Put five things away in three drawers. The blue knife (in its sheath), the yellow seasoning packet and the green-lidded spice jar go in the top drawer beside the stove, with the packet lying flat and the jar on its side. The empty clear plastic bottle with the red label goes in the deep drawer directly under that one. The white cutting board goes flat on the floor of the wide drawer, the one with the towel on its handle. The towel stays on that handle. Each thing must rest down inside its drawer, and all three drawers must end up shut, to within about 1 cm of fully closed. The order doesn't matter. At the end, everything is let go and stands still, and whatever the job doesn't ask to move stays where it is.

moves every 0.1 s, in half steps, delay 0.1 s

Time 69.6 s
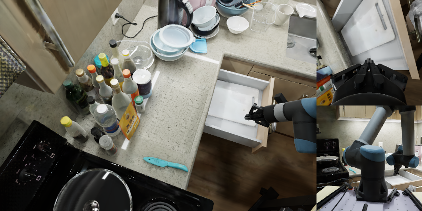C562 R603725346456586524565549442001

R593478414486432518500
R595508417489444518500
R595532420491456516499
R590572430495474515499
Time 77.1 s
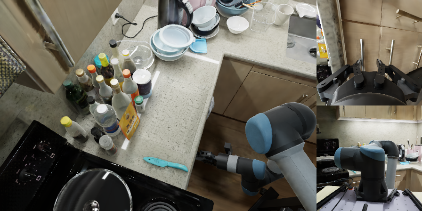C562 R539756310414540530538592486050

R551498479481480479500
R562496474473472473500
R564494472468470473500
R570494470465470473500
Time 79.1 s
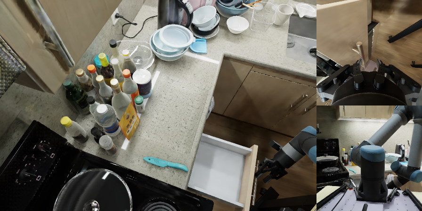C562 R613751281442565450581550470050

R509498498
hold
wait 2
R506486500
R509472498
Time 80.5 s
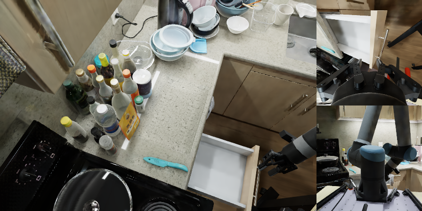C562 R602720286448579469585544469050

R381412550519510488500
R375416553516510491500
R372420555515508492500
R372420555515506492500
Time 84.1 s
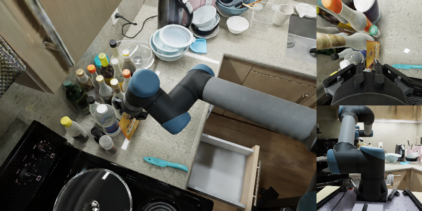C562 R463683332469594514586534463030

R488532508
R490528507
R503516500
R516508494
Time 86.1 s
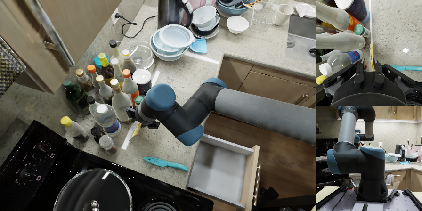C562 R475692327469594514586534462030

R500500500500500500470
R500500500500500500470
R500500500500500500470
R500500500500500500485
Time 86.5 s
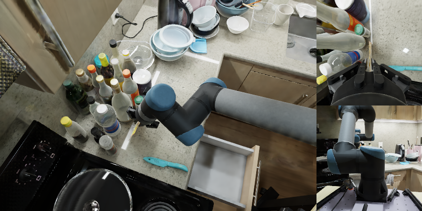C562 R475692327469594514586534462010

hold
hold
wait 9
R504486499
R507470496
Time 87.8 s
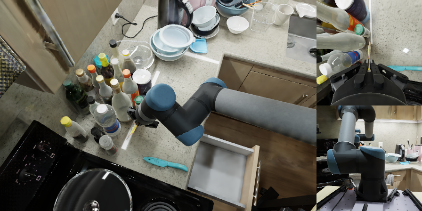C562 R475691327469594514586534462004

R527452492
R543444485
R588460475501496504496
R618482467502494509496
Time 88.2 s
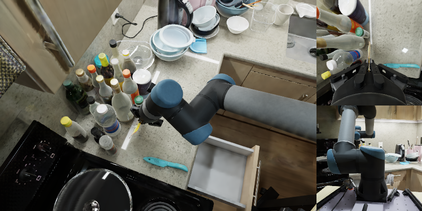C562 R480683326468594514586535462004

R644500463504492510496
R644500463504494510496
R644500463504494510496
R644500463504494510496
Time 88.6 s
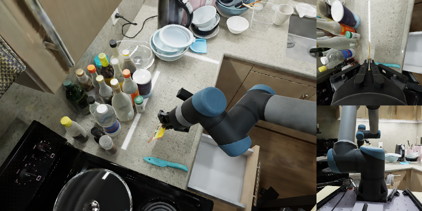C562 R505683319462592514585540466004

R644500463504494510496
R645500464504492510496
R644502463504492510496
R642502464504492510496
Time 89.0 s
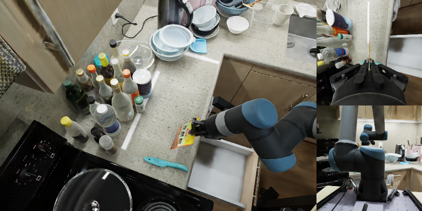C562 R531683312456589515584546471004

R637508464504494510496
R634516466504494510496
R612546469504496510496
R596570476505498512496
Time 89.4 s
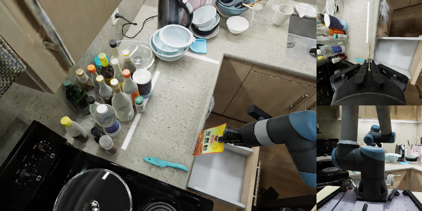C562 R556685306450585515582552475004

R566606481505498514496
R553624485503500516496
R517628492502500514496
R494618503502500514496
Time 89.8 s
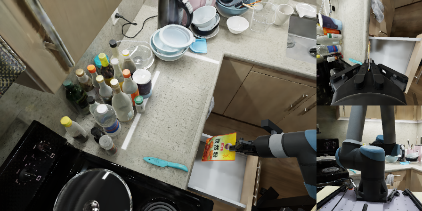C562 R568703302442580517577560478004

R460606515504500513496
R445604520502500514496
R438590521504500513496
R444584518504500513496
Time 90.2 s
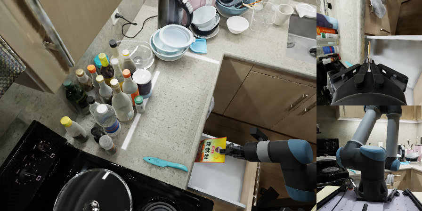C562 R561722305436574519571567479004

R461572513502500509496
R474572510
R500570500497500497496
R514574495497500494496
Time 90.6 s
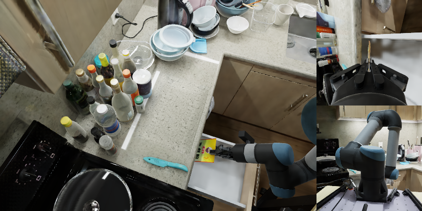C562 R555734308432571520568571481004

R525572491495500491496
R522572494495500491495
R514568495496500490493
R512570495496500490491
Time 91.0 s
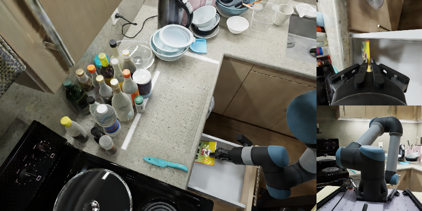C562 R558745307435574519571568480010

R507562496496500490490
R509556495495502491488
R506536495496502493486
R506522495496500496485
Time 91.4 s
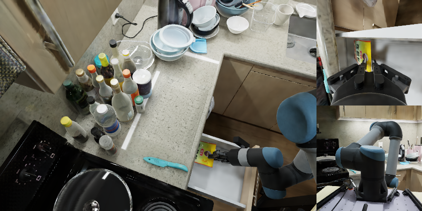C562 R559754307438577518574564479016

R503512495497500497484
R502510496497500500484
R502508496
R503508497
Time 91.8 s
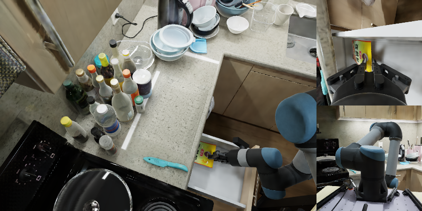C562 R559755307439577518574564479016

R503506497
R501504499
R500504497
R500504497
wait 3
R512500495497500494514
R520498493496500487512
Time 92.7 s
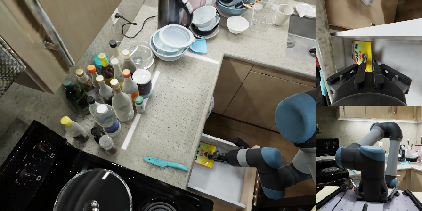C562 R559756307439578517574563478016

R528496489495500483512
R526496490495500483510
R516494494496500490500
R507494499
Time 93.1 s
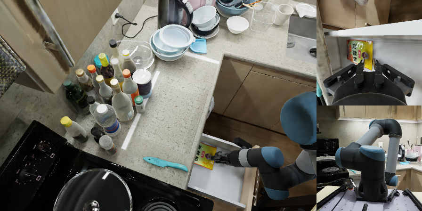C562 R564756305447584515580555476028

R499494501
R499494501
R499494501
R498494504
R497496503
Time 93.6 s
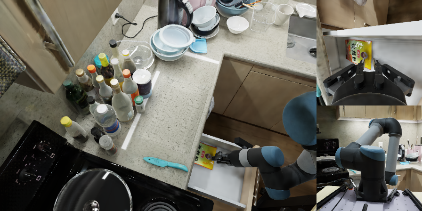C562 R565756304448584514581554476028

R499496501
hold
hold
hold
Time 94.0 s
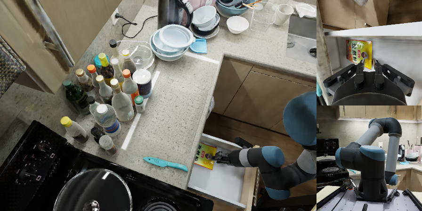C562 R564755304448584514581554476028

hold
R501484501497502497500
R504468499495502494500
R504426496496498487500
R505398493500490482500
R491368492525470483500
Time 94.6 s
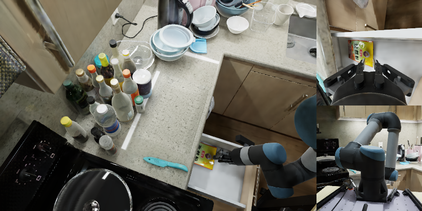C562 R565747304452587513583550475028

R481362493546452486500
R459376502559442490500
R445390517556446493500
R417422542550454498500
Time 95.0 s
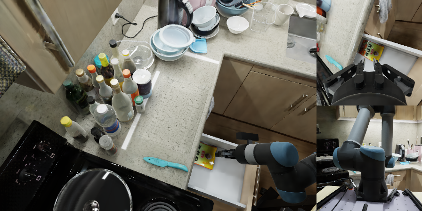C562 R560724304455586523589544512028

R399440561547458501500
R380462578542462502500
R375470582541464504500
R371476586538466506500
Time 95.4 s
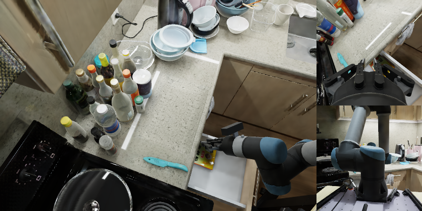C562 R542713315446577534581536546028

R373476587538466506500
R372476585537464505500
R372476585538464504500
R369476585538466504500
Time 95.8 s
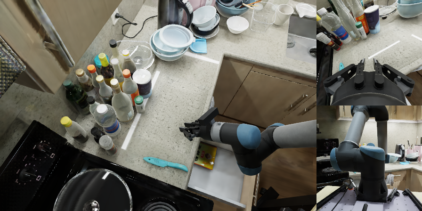C562 R519708331436566538567525570028

R372478585539466505500
R380482578537468505500
R388484573534468505500
R418490552523478501500
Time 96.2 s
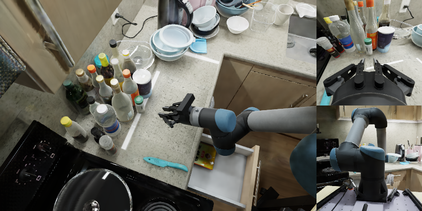C562 R497702347425554539550508586028

R443496535514484501500
R475504511506494500500
R488506505
R499510499
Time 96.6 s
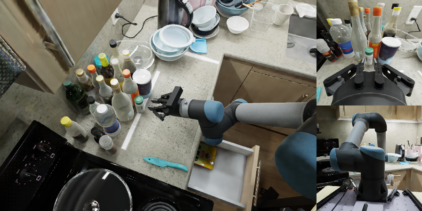C562 R487700353421550537542500591028

R499510499
R500510497
R499508499
R500506500
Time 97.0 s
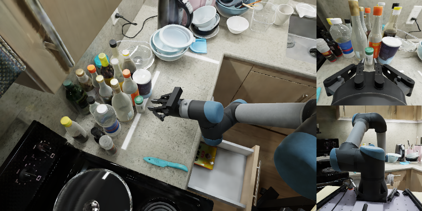C562 R487701353421550537542500591028

hold
hold
hold
R488508505500500500536
R475516511500500500536
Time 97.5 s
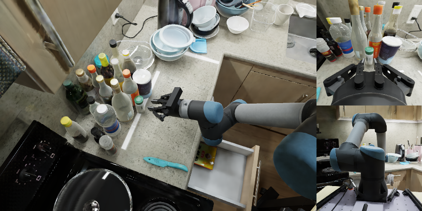C562 R487701353421550537542500591028

R454528520500500500536
R442536525499500499524
R442534525500500500512
R451530523
